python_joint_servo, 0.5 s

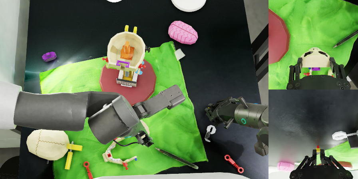R joints 76 70 -125 -116 -111 -19 9, 319 -205 21, 34 37 -86, -74 68 0, 9. L joints -74 29 107 -118 -114 45 49, 257 -5 77, 12 -23 -97, -88 -48 1, 63. Camera 105 19 891, 30 -1 -95, -3 -100 0
right.servo_j([1.324, 1.225, -2.187, -2.019, -1.945, -0.333, 0.152])
right.gripper.move(0.009)
left.servo_j([-1.293, 0.501, 1.870, -2.068, -1.997, 0.791, 0.848])
left.gripper.move(0.063)

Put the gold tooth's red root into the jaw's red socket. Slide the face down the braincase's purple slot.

right.servo_j([1.372, 1.288, -2.181, -2.081, -1.999, -0.346, 0.079])
right.gripper.move(0.000)
left.servo_j([-1.352, 0.544, 1.838, -2.111, -1.948, 0.874, 0.756])
left.gripper.move(0.021)
